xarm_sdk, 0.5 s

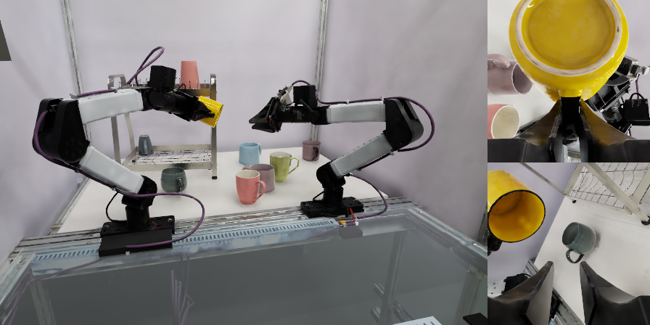R 215 -92 263, 68 73 -9, 43 -50 -75, 27. L 200 82 308, 73 -64 -25, -3 -38 92, 12. Camera -824 188 469, 92 -22 -31, -23 -97 0
right.set_servo_cartesian([215.3, -92.3, 263.1, -96.8, -40.6, -38.6])
right.set_gripper_position(254)
left.set_servo_cartesian([200.0, 81.7, 307.8, 104.9, -17.3, 44.4])
left.set_gripper_position(114)

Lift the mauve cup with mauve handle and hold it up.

right.set_servo_cartesian([210.1, -115.4, 199.3, -129.8, -33.0, -28.9])
right.set_gripper_position(335)
left.set_servo_cartesian([229.7, 128.9, 316.6, 104.9, -39.4, 46.6])
left.set_gripper_position(0)
